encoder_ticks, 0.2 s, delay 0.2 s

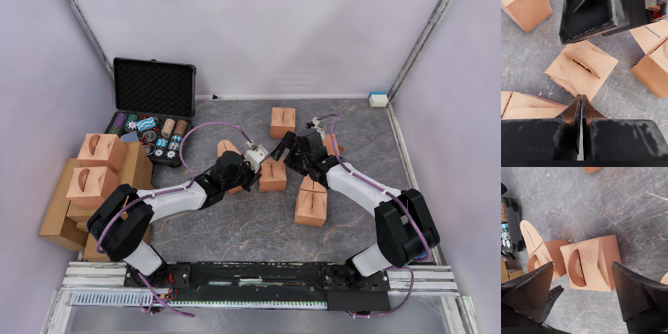R joints 27 89 55 -7 2 49, 364 -93 128, 69 31 -66, -15 -82 -55, 83. L joints -44 92 47 17 6 3, 310 -10 116, 56 -67 -48, -77 -64 1, 0. Camera -139 -8 952, 50 3 -87, 2 -100 -2
2353,3056,2669,1973,2076,2601,83,1549,3091,2583,2236,2111,2085,0

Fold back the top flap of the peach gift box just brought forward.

2324,3055,2677,1976,1966,2634,84,1547,3118,2595,2267,2106,2081,0
